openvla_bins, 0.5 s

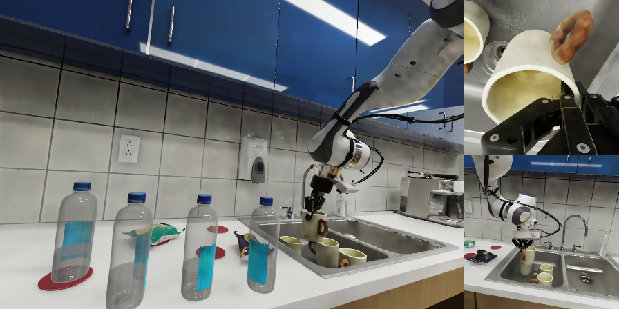R 297 242 721, -29 95 13, -72 -13 -68, 9. Camera 271, 8 -99 6

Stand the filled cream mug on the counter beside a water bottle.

50 73 81 133 123 133 1
